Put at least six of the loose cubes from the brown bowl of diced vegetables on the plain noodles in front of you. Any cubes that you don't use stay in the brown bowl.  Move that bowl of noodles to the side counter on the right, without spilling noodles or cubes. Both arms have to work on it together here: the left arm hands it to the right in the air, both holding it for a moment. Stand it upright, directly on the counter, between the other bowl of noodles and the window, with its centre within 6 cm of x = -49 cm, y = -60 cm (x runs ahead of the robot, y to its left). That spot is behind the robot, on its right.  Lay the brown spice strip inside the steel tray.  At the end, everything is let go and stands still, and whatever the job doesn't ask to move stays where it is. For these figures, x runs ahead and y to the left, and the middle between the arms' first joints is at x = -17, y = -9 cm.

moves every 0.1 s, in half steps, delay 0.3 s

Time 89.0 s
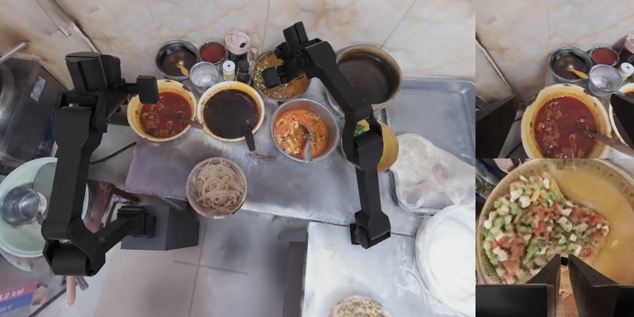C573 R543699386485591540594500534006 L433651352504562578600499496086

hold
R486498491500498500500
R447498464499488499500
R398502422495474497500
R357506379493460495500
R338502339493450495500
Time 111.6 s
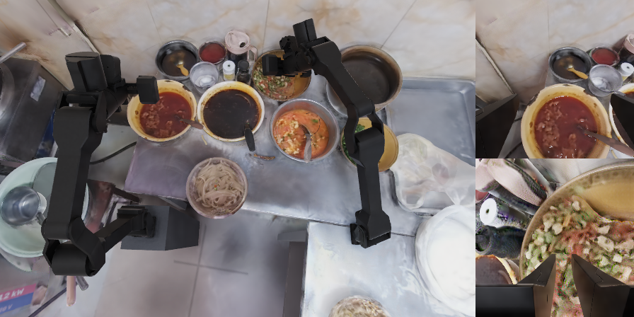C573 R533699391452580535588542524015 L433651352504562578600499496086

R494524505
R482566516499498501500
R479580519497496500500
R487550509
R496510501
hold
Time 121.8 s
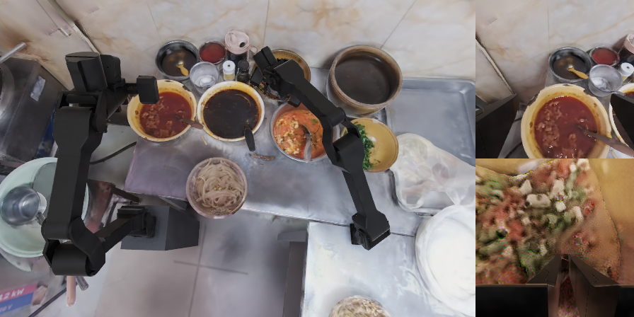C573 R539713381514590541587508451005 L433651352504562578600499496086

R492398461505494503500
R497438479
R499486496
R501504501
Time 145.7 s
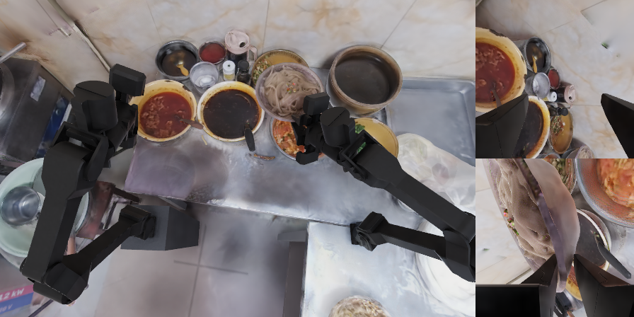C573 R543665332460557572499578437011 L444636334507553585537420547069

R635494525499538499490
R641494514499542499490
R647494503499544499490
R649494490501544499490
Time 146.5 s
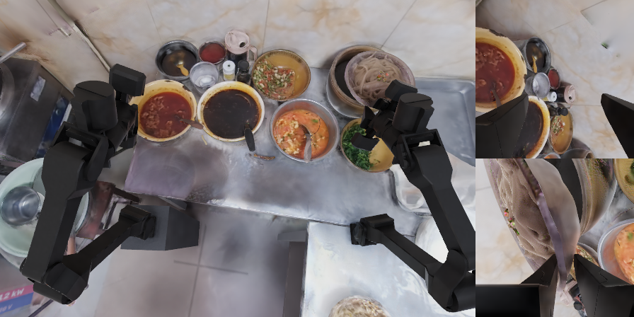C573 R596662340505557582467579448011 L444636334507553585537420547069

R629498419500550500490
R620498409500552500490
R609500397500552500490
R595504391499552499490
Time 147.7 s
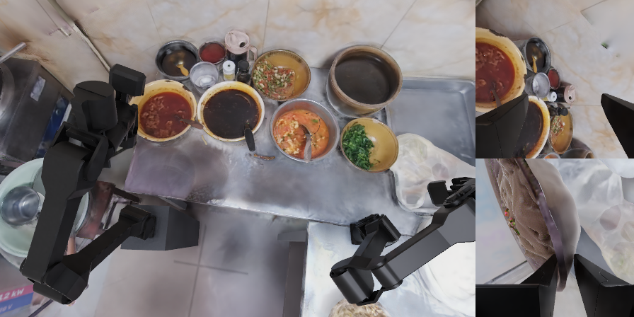C573 R657661283576556533439579505011 L444636334507553585537420547069

R480512400500548500490
R473512409500546500490
R466512417499544501490
R463510423499542501490
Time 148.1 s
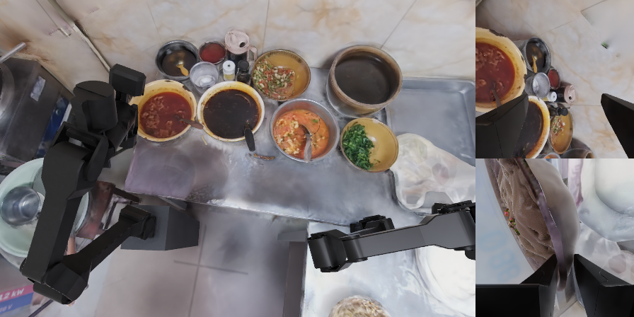C573 R656662260583556504445580524011 L444636334507553585537420547069

R461512433500540500490
R458512441500538500490
R458512449499534501490
R459512457499532501490
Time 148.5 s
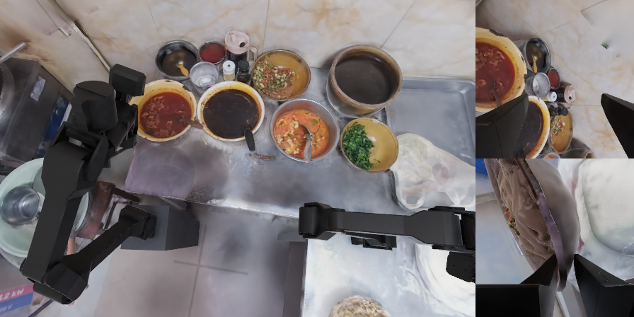C573 R649664243580556478454580539011 L444636334507553585537420547069

R462512464500530500490
R465510470500528500490
R467508476501524501490
R471508480501520501490
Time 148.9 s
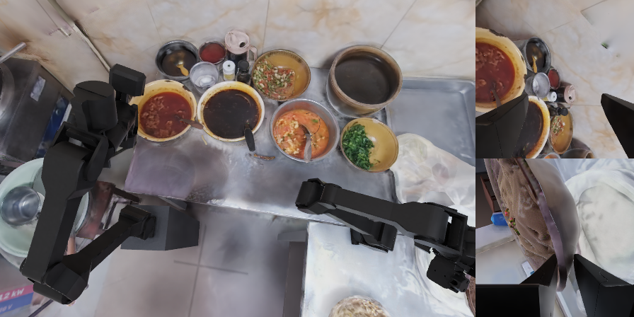C573 R641666233572556460465580548011 L444636334507553585537420547069

R477506483500518500490
R482506489500512500490
R488504492500510500490
R492502494500506500490
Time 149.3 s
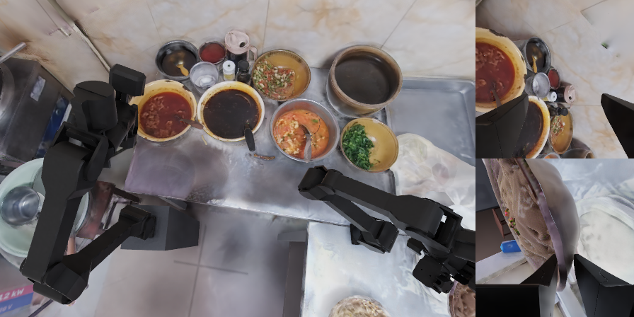C573 R635668228565556448474580554011 L444636334507553585537420547069

hold
hold
hold
hold
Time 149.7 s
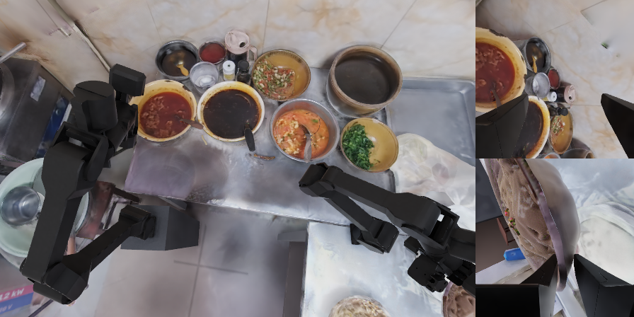C573 R632668227562556444477580555011 L444636334507553585537420547069

hold
hold
R503502495
R511506485500504500490
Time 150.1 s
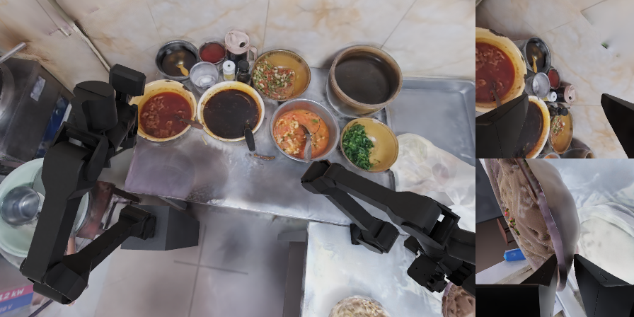C573 R632668227562556445477580555011 L444636334507553585537420547069

R522510470500506500490
R532518455500508500490
R534526442500512500490
R539536438500512500490
R534544430500514500490
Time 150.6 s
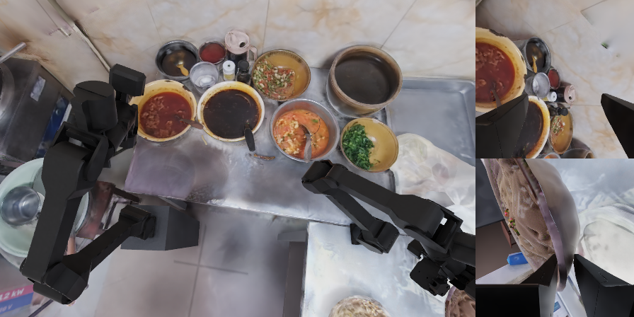C573 R635669223560555442480581555011 L444636334507553585537420547069

R527552428500516500490
R519556432500516500490
R512562438500516500490
R503562444500516500490
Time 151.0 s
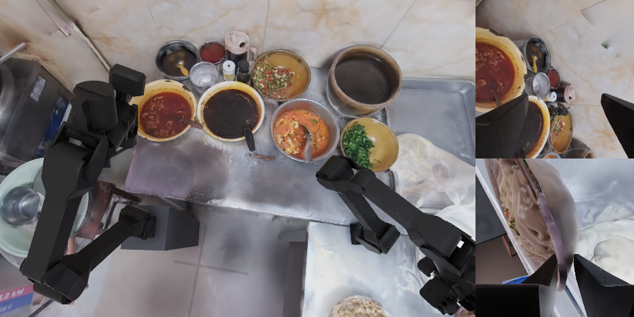C573 R642678210554557438483580558011 L444636334507553585537420547069

R497560452500514500490
R491554463500512500490
R489544472499510499490
R491532481500508500490
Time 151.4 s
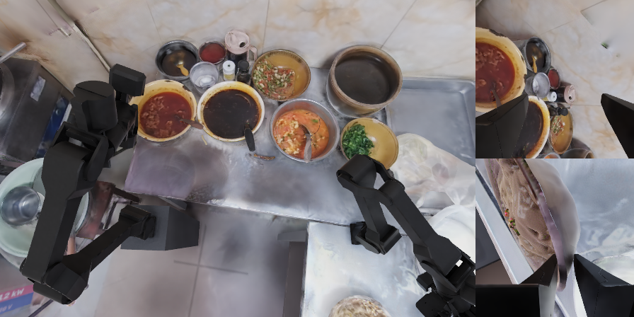C573 R644691198547557433489580559011 L444636334507553585537420547069

R493520490
R497508497
hold
hold
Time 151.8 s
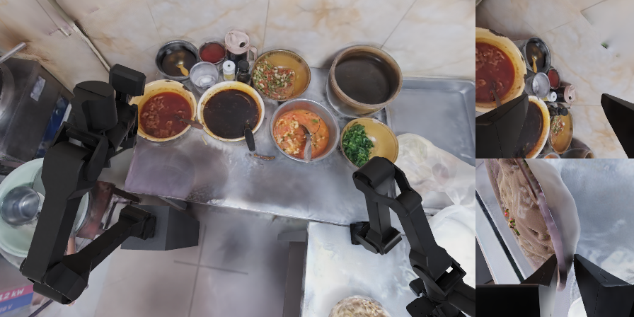C573 R642699193543557430493580560011 L444636334507553585537420547069

hold
hold
hold
hold
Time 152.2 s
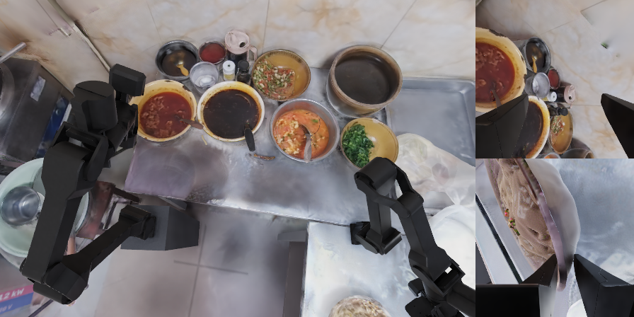C573 R642700193542557430493580560011 L444636334507553585537420547069

R501508499
R500530497
R499550499
R497548503
R500522503
R501504501
hold
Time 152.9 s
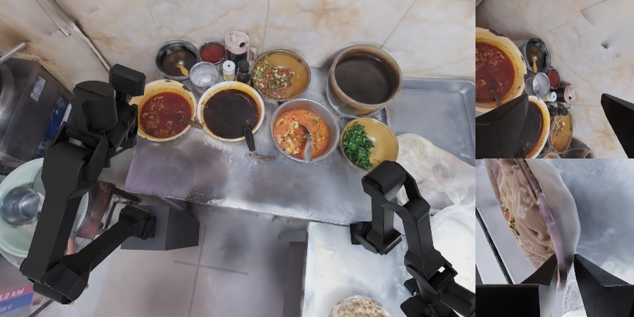C573 R642706193542557429493580560011 L444636334507553585537420547069

hold
R499504501
hold
hold
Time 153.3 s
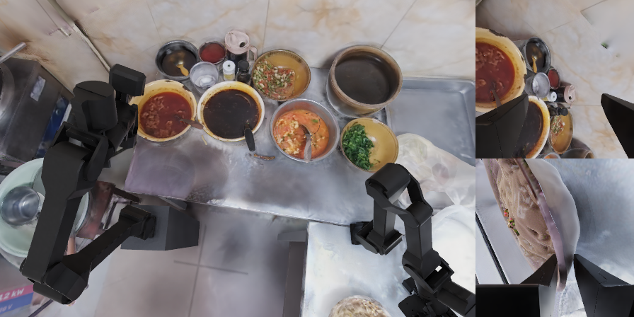C573 R642707193543556429493580560011 L444636334507553585537420547069

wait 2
R497500500500500500540
R500500500500500500540
R500500500500500500540
R500504503503500500521
R497506503
R499504501
hold
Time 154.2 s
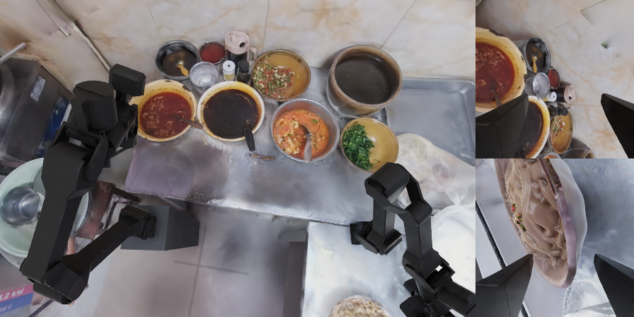C573 R642706192543555428494581558058 L444636334507553585537420547069

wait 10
R500496500
R500488500
R500478503
R500468506
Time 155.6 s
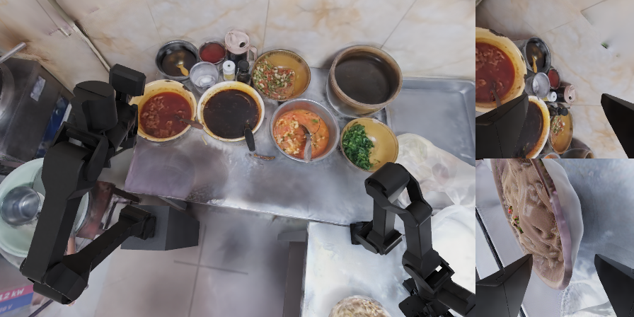C573 R642706193542556429494580559059 L444636334507553585537420547069

R498458510
R493452517
R490446522
R486446526
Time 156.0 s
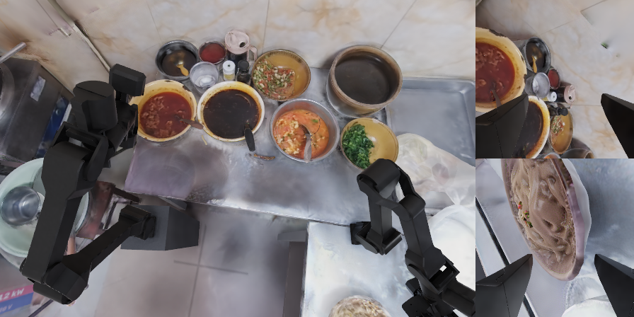C573 R642701193543556429494580559059 L444636334507553585537420547069

R481446533
R477450537
R474454537
R473462535
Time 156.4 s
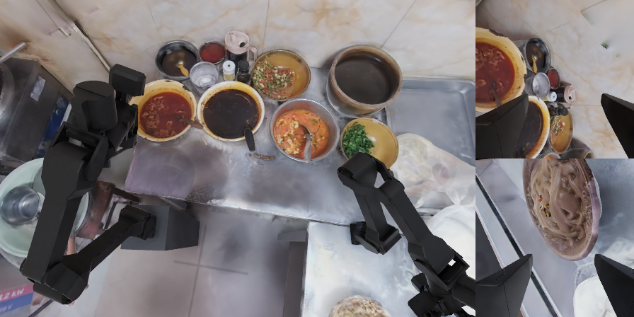C573 R640691198543556429494580559059 L444636334507553585537420547069

R476470533
R480480526
R486486515
R494494505
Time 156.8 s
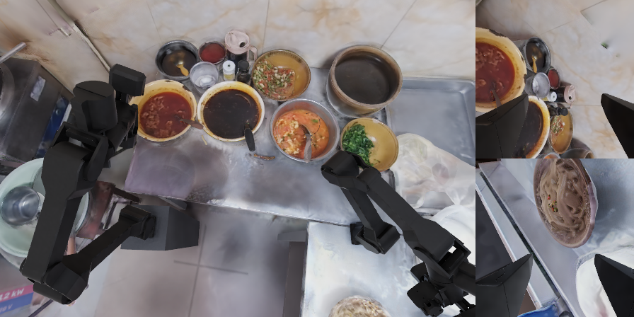C573 R635682205543556429494580559059 L444636334507553585537420547069

hold
hold
hold
hold
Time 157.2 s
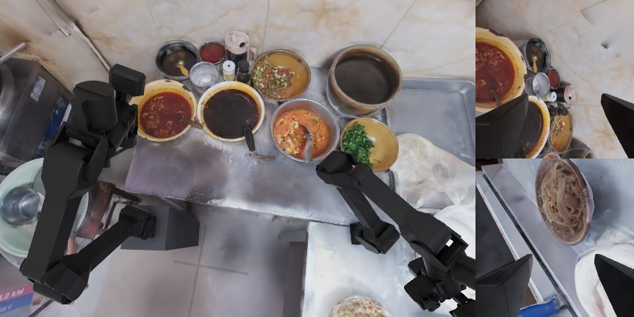C573 R633680208542556429494580559059 L444636334507553585537420547069

hold
R501498501
R505498503500496500500
R512498508501492499500
R519496512503490500500
R527494519504486502500
R531494520505484503500
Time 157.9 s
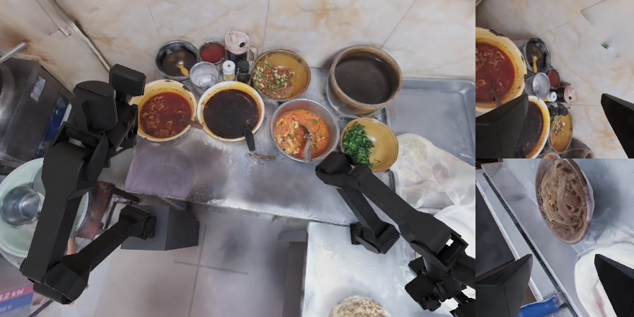C573 R634680208544555429493581559059 L444636334507553585537420547069

R537494526508480503500
R541492533508478503500
R544492541508474503500
R547492547510472505500
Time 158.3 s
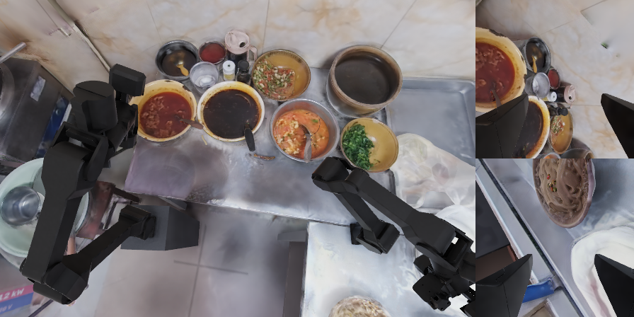C573 R639678212551557435487579559059 L444636334507553585537420547069

R549490552511470506500
R550490559509468508500
R551490569509464508500
R550490576511462509500
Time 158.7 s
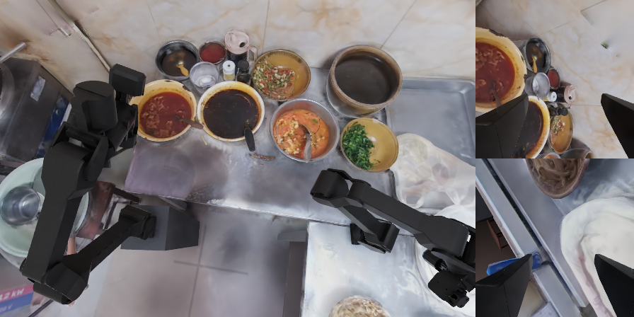C573 R648676220560562449474575561059 L444636334507553585537420547069

R546488585509462510500
R543490593508460512500
R537494601508458515500
R529492608508458515500
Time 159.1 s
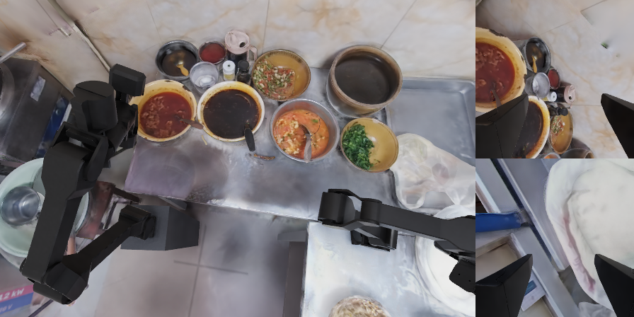C573 R658675235566569470454568557059 L444636334507553585537420547069

R522492617505456514500
R513494623505456514500
R501496628503456516500
R488498631502456517500
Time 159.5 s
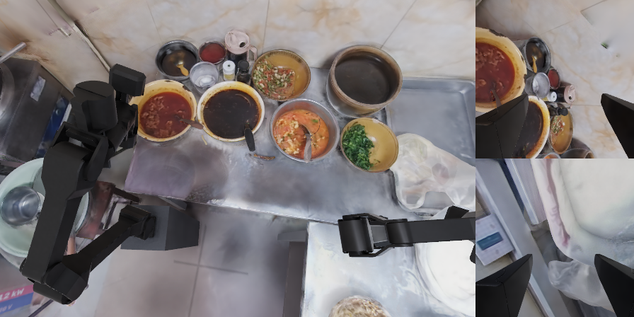C573 R665673255564577493432560543059 L444636334507553585537420547069

R475498635499454517500
R461500637496452517500
R449502635495454515500
R432504631493454517500
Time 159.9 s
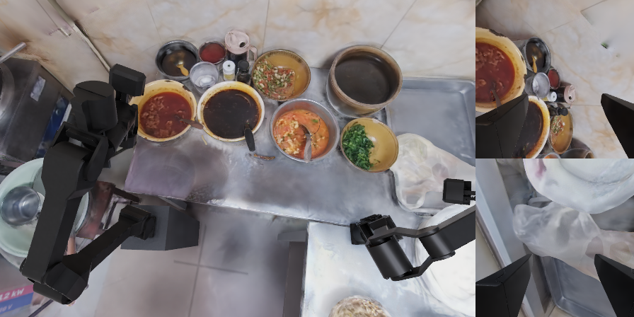C573 R665673281554583513416551520059 L444636334507553585537420547069

R418506627492454515500
R404508621491452514500
R392510610488454511500
R380510599488456511500
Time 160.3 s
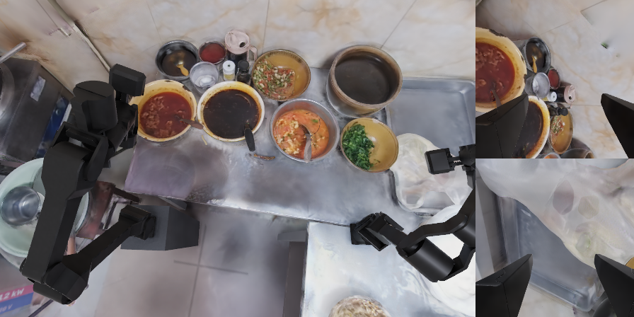C573 R653673308537589525409541490059 L444636334507553585537420547069

R368514589485456511500
R361516573485456508500
R354518558486456505500
R350518545486458505500
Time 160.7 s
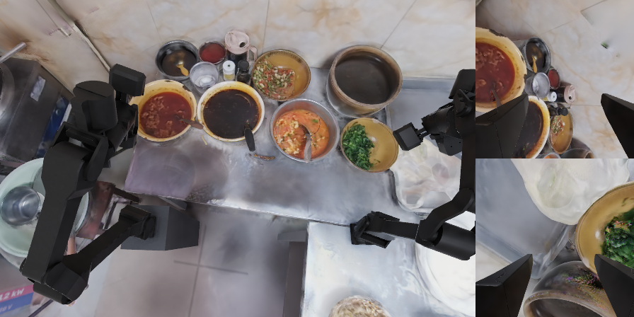C573 R631675330521594527415531458059 L444636334507553585537420547069

R349518533484460503500
R349520517486460502500
R353520503486462499500
R356522489487464498500
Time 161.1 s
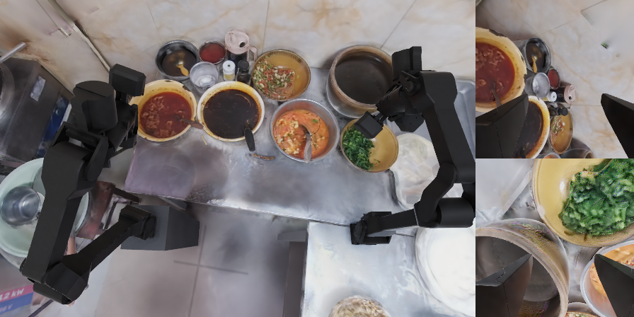C573 R601679341510597522431523432059 L444636334507553585537420547069

R364522480489466497500
R370522469489468497500
R377520462490468495500
R389522454489470494500
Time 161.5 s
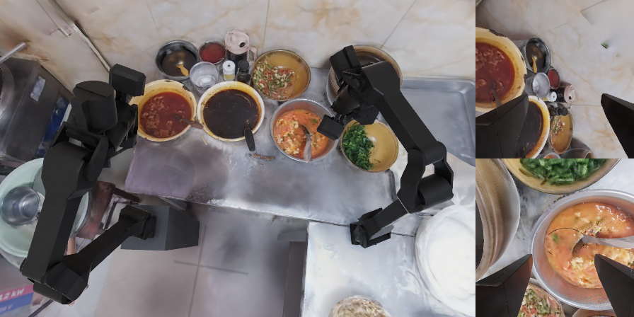C573 R572683341506599515451516414059 L444636334507553585537420547069

R399518453492474494500
R411518451493476495500
R422518452493478495500
R435516454495480494500
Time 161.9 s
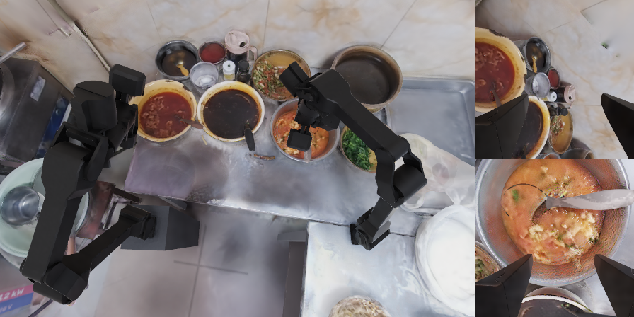C573 R548688333507599509472510405059 L444636334507553585537420547069

R443512457496482496500
R455512462497486497500
R466510471497490497500
R476508479497494497500
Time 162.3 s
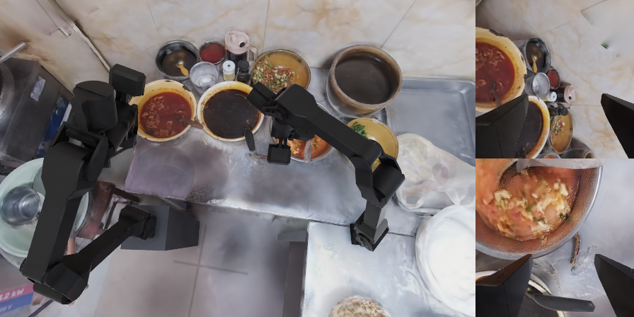C573 R533691323509599506486507401059 L444636334507553585537420547069

R485504486
R495502494
hold
hold
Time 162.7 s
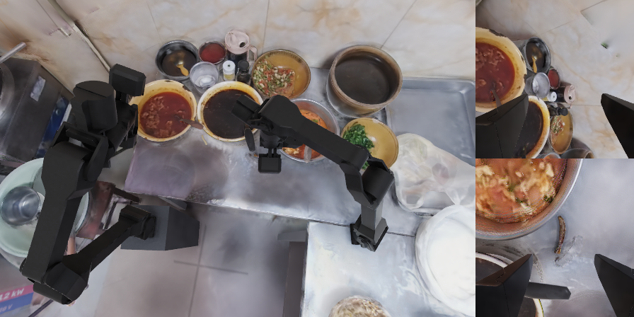C573 R527693318510599505493506400059 L444636334507553585537420547069

hold
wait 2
R500504500500498500469
R500504503500498500469
R501506501500500500483
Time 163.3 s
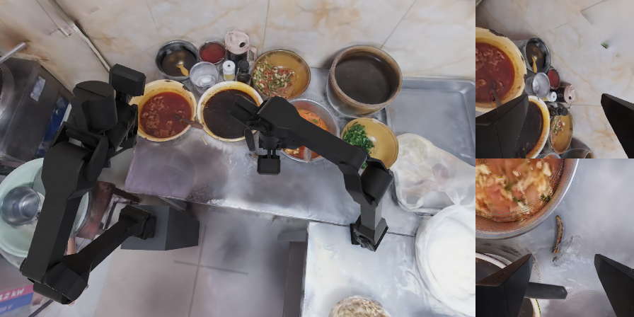C573 R527693318511599505493506400059 L444636334507553585537420547069

hold
hold
hold
hold
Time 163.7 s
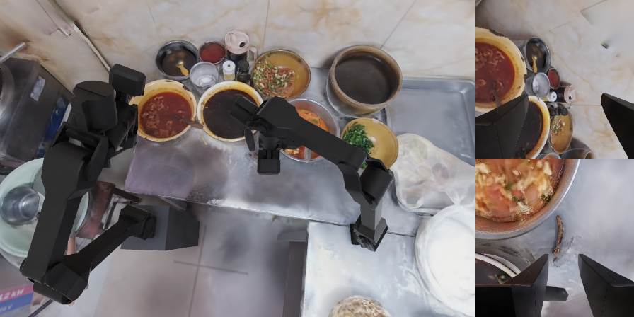C573 R527694318511599505493506400029 L444636334507553585537420547069

hold
R497516503
R492554509
R489600512
R492626512
R500618508
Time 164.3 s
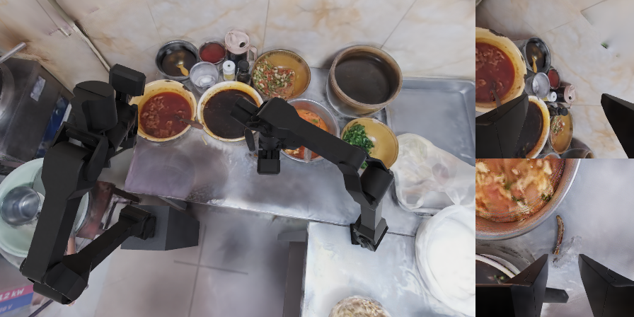C573 R526696318510599505493506400028 L444636334507553585537420547069

R503578503
R501534501
R503508500
hold
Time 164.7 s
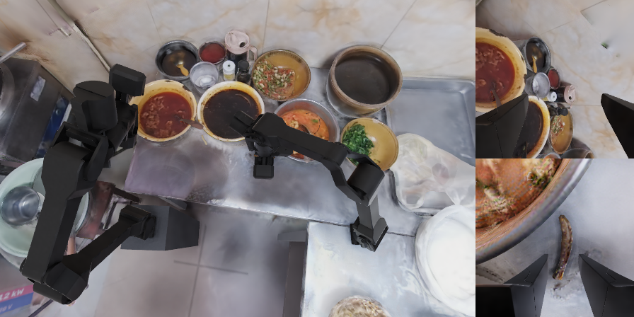C573 R526718320510599505493506400028 L444636334507553585537420547069

hold
hold
hold
R500502500499498499495
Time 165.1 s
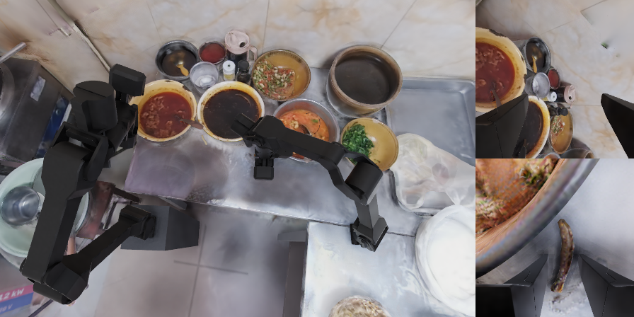C573 R526720320510599505493506400028 L444636334507553585537420547069

R499502501500498500495
R500502500500500500490
R501504499499500499490
R500500500500500500491
R500500500500500500492
R501502499500500500492
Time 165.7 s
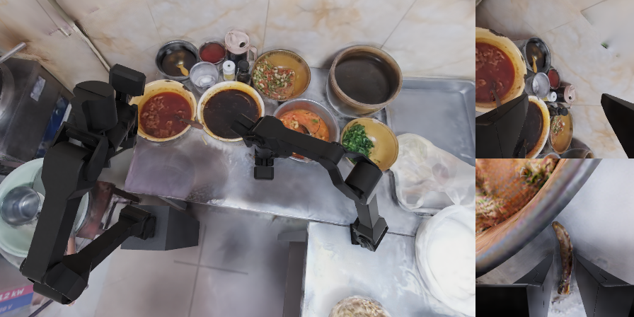C573 R526720320511599505494506400017 L444636334507553585537420547069

R500500500500500500493
R500500500500500500495
R500500500500500500495
R500500500500500500505
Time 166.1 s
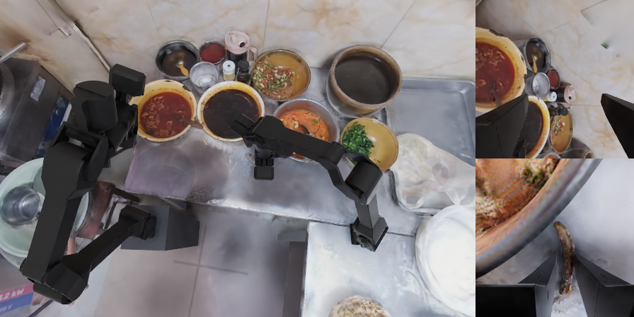C573 R526720320511599505494506400014 L444636334507553585537420547069

hold
hold
R497474500501500501500
R494408503507500507500
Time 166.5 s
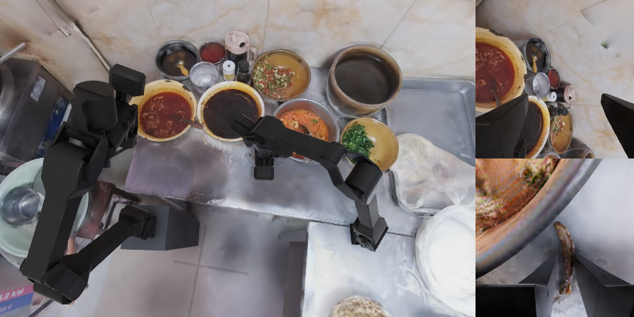C573 R526720320511599505494506400014 L444636334507553585537420547069

R497332500513500515500
R512294487516500518500
R528308475515500516500
R530372476509500510500
